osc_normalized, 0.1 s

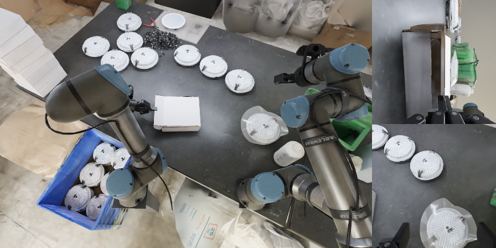R 378 -368 421, 49 -1 -87, -1 -100 1, 88. L 445 219 78, 3 -97 -26, 1 -26 97, 2. Camera -149 45 1041, 46 -1 -89, 2 -100 2

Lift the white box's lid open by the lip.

[0.000, 0.000, 0.000, 0.000, 0.000, 0.000, -1.00, 0.004, -0.050, 0.148, 0.039, -0.001, 0.001, 0.99]
